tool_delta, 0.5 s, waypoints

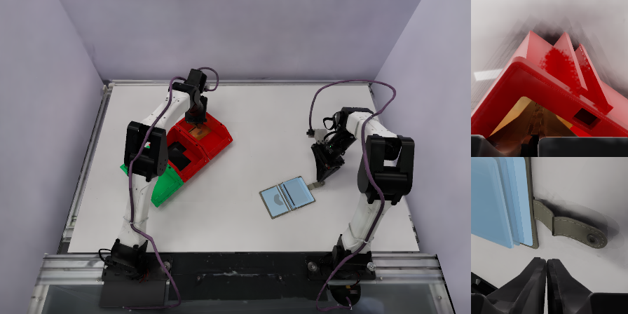R 285 894 450, -38 91 -16, 85 41 33, 0. L -137 913 682, 7 92 38, 99 -3 -10, 0. Camera 948, 0 86 51, 100 0 0

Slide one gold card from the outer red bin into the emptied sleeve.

R499500500500499500500 L486495512504496498500
